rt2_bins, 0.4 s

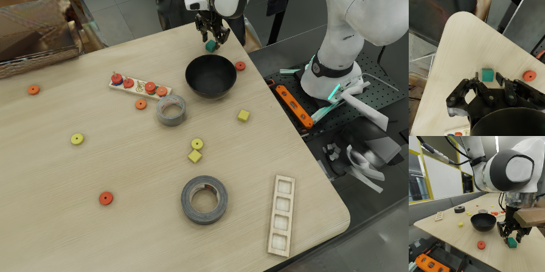R 309 -282 26, 0 0 -100, -48 87 0, 52. Camera 627 436 795, -17 -43 -89, -93 38 0

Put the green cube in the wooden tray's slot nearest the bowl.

0 128 130 128 128 127 128 98
